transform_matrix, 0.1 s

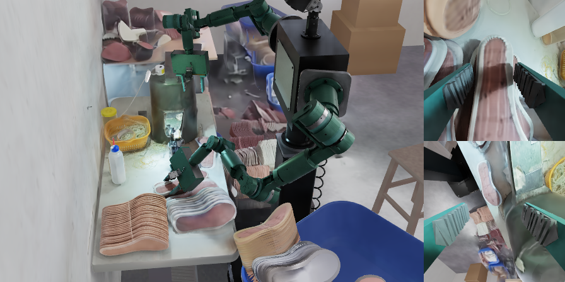R 333 -328 314, -9 4 -99, 91 -39 -10, 73. L 460 13 62, 55 -21 -81, 32 -84 43, 54. Camera 461 1560 1330, -9 -82 -56, -99 11 0
right matrix: 0.395 0.914 -0.095 0.333 0.919 -0.393 0.039 -0.328 -0.002 -0.102 -0.995 0.314; gripper: 0.073
left matrix: 0.774 0.320 0.546 0.460 0.497 -0.842 -0.210 0.013 0.392 0.434 -0.811 0.062; gripper: 0.054

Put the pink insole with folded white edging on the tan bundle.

right matrix: 0.395 0.914 -0.095 0.333 0.919 -0.393 0.038 -0.328 -0.002 -0.102 -0.995 0.313
left matrix: 0.786 0.307 0.537 0.468 0.470 -0.861 -0.196 0.020 0.402 0.406 -0.821 0.102; gripper: 0.042
